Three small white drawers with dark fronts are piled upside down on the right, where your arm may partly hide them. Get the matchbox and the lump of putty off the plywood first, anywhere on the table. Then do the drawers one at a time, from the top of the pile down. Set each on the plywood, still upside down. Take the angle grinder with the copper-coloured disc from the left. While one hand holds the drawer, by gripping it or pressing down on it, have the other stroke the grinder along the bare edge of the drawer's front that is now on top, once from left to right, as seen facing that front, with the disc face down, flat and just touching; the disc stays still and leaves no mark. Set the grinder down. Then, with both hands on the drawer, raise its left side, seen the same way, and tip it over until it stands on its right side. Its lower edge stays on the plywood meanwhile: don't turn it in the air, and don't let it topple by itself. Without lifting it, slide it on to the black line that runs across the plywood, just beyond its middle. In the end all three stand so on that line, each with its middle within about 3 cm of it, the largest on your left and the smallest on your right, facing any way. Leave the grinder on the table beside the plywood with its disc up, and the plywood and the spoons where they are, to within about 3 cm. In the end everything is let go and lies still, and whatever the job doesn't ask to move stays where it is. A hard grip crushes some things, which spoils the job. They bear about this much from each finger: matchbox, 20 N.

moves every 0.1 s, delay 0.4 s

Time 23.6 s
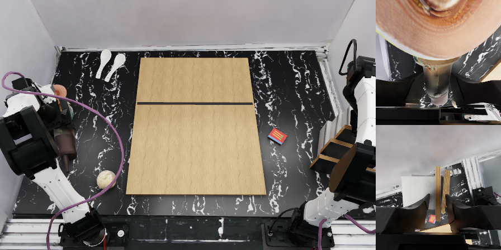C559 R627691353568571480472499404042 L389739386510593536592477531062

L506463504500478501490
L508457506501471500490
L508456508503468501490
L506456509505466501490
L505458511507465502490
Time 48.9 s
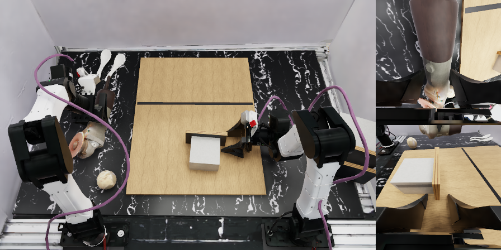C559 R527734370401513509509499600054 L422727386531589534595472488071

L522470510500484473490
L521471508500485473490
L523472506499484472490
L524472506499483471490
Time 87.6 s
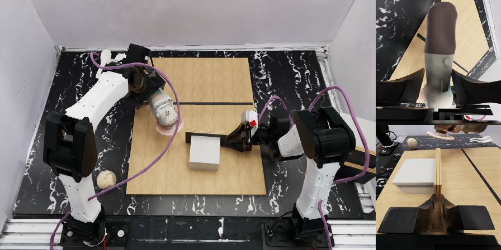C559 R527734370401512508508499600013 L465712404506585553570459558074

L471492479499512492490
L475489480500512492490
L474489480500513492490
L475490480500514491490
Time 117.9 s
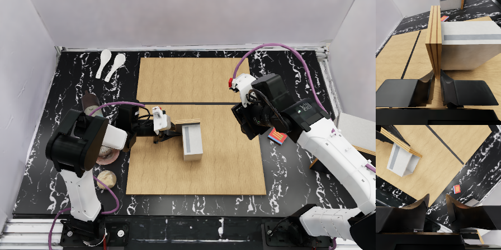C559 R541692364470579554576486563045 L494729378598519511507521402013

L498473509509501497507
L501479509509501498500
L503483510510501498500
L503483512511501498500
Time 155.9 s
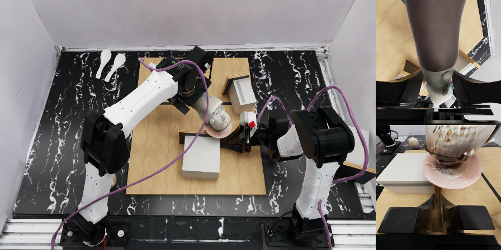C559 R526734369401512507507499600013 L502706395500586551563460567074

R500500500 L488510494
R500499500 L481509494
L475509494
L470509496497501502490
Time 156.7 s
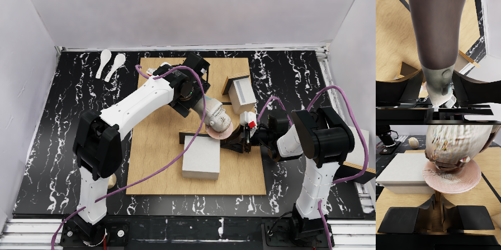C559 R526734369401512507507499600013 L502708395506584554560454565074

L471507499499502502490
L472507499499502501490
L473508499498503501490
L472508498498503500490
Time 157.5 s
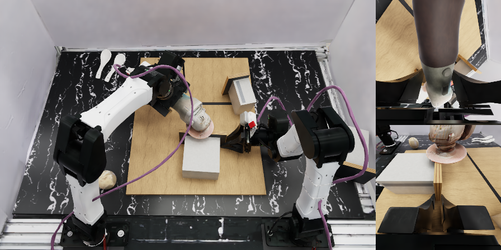C559 R526734369401512507507499600013 L486709397504584554560455566074

L476508497498503499490
L476509497498503499490
L474503497498503499490
L473497497498503499490
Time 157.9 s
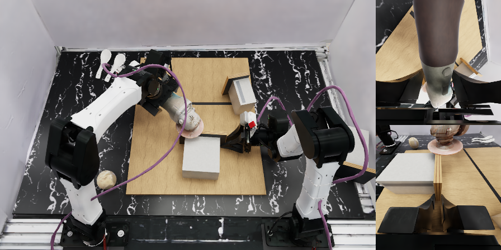C559 R526734369401512507507498600013 L478709397503584554560456566074

L469491496498504499490
L465487494497505498490
L461494489496509498490
L459503486494513497490
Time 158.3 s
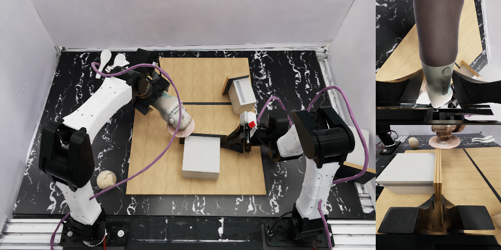C559 R526734369401512507507498600013 L470708398502584554560456566074

L467510485494514497490
L469519482493516496490
L472527479491518496490
L478528480491519494490
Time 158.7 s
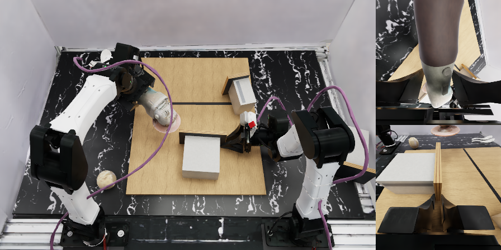C559 R526734369401512507507498600013 L458704400502583555561456566074

L476526481492519493490
L475525482493520493490
L480524482493519492490
L479527481492520491490
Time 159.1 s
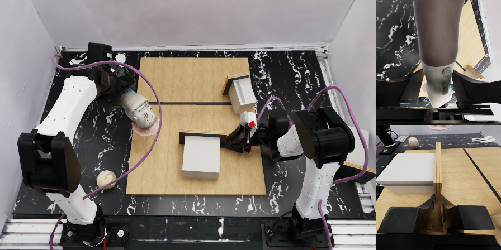C559 R526734369401512507507498600013 L443705398504585553566458562074

L479530480490521490490
L484532479489520489490
L483539478487520489490
L484545478485521488490
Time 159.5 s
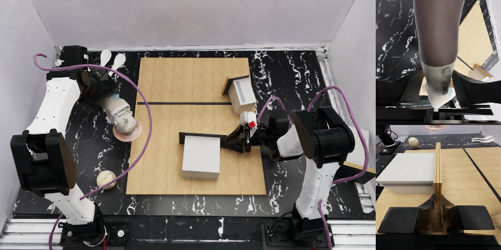C559 R526734369401512507507498600013 L430707396507586551572460556074

L495540480486519486490
L504540482487516485490
L512537484489514484490
L520537485491513483490
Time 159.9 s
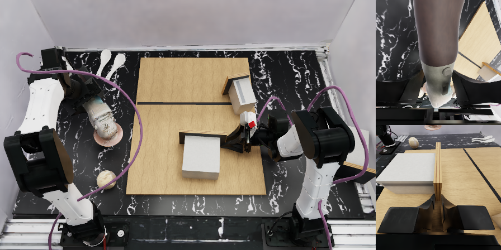C559 R526734369401512507507498600013 L418710395510586550579463549074

L523541486491511483490
L522545485490509483490
L523549481488507483490
L523551478487507482490
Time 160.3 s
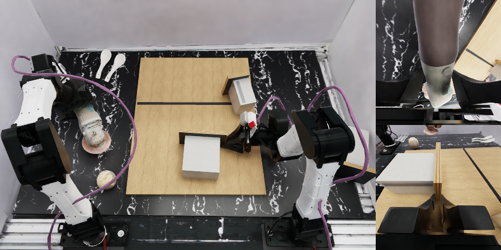C559 R526734369401512507507498600013 L411717393512588545583466544074

L524550476486506482490
L524543476487506482490
L524540477488505483490
L523538477488505483490
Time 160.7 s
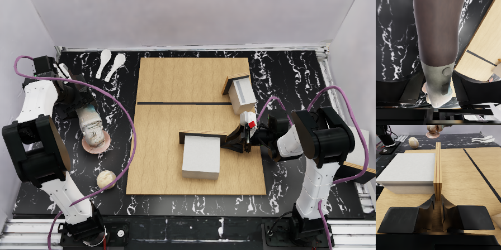C559 R526734369401512507507498600013 L411721396513587547585466539074

L524539476488505483490
L524538475487505483490
L524540475487505482490
L525540475486505482490
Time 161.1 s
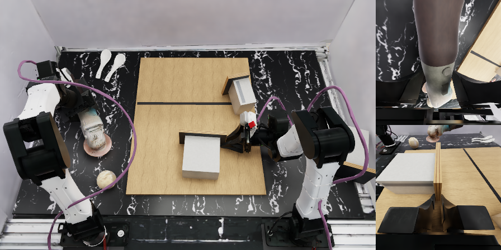C559 R526734369401512507507498600013 L411726396514588546585466539074

L525539475486505482490
L525536474486505482490
L525533473487505482490
L525532472487505483490
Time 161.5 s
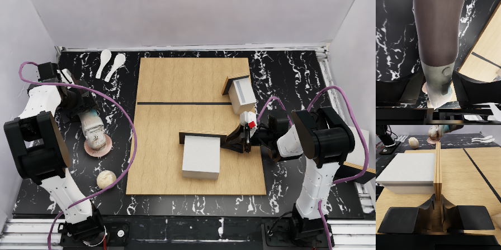C559 R526734369401512507507498600013 L410728396514587547585466539074

L525531472487505483490
L525531472486505482490
L524528473487505483490
L522520477489505485490
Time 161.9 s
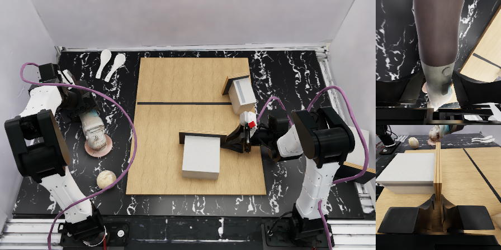C559 R526734369401512507507498600013 L410729397514587547585466539074

L520512479491504488490
L518505484493504491490
L514502487495503493490
L511502489495502494490
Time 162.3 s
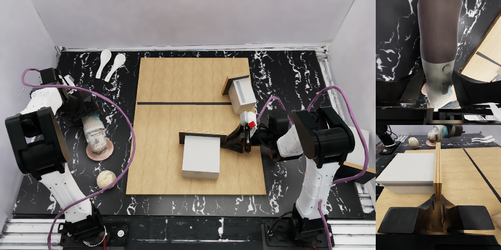C559 R526734369401512507507498600013 L412735395519588543584462540074

L510501490496501495490
L508501492496500496490
L505501494497500498490
L503501496
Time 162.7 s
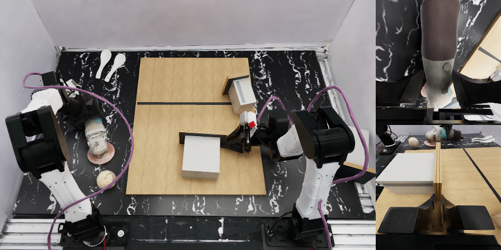C559 R526734369401512507507498600013 L414736392525588540583459539075

L501501498
hold
hold
hold
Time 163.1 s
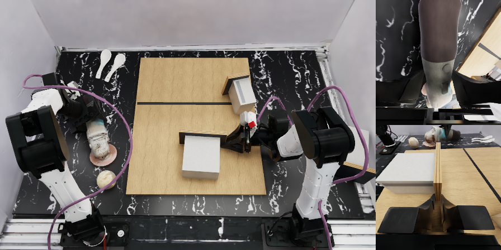C559 R526734369401512507507498600013 L416737390529588537582457538074

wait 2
L498497500499498500516
L498493499499498500516
L498493499500499500515
L493496501501500504500
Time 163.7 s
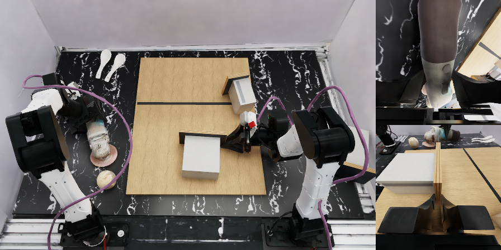C559 R526734369401512507507498600013 L416737390529588536582457539074

L486481493501501505500
L480465485501501506500
L484453482503506507500
L491448482506513509500
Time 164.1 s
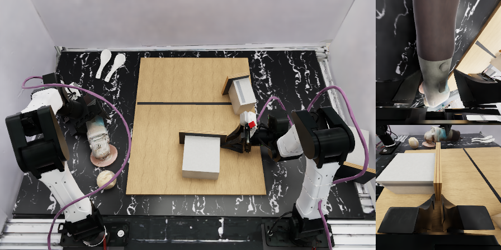C559 R526734369401512507507498600013 L418736390533587536579454541090

L504462486508521511500
L512481487506526512500
L517494489506528513500
L520495492507530514500
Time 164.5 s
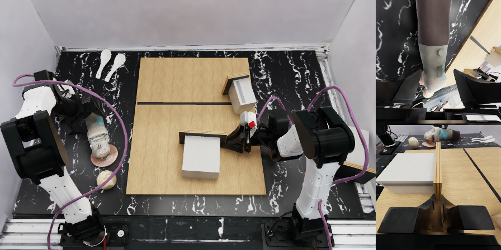C559 R526734369401512507507498600013 L417725386535586537577451540090

L518491496510530514500
L516488498512530515500
L516488500513530515500
L517490500513530514500
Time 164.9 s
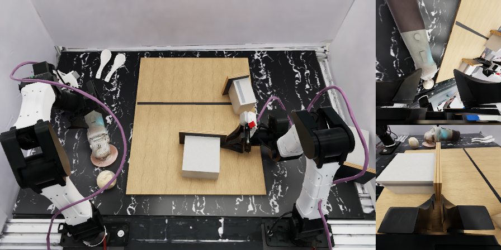C559 R526734369401512507507498600013 L425715382542584535583449521090

L518491500513530514500
L517492500513530514500
L518494501514530514500
L519495501514530513500
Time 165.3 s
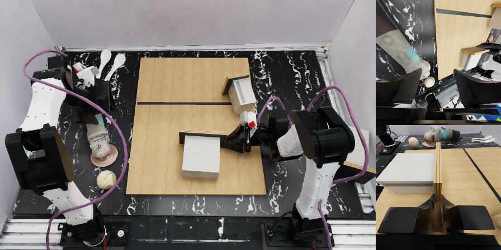C559 R526734369401512507507498600013 L435710380548583530587451495090

L520497502515530513500
L521499503515529513500
L522501504516529513500
L522502505516529512500
